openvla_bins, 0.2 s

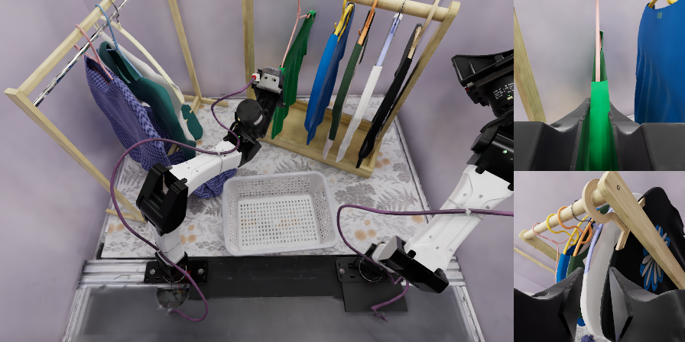R 414 -217 564, -1 -89 45, 77 28 57, 29. L 64 -270 806, 33 -93 16, 93 30 -19, 14. Camera 943, -2 -52 -86

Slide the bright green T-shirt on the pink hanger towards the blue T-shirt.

128 128 128 128 128 128 82 128 128 129 128 128 128 0
